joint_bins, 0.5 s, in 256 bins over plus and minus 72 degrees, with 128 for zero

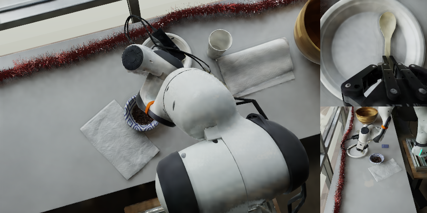R joints 0 29 1 -120 -47 151 -70, 596 -22 17, 15 -34 -93, -91 -40 0, 10. Camera 293 87 928, 17 -4 -98, -28 -96 -1

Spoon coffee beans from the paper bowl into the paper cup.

117 110 143 122 157 114 83 0
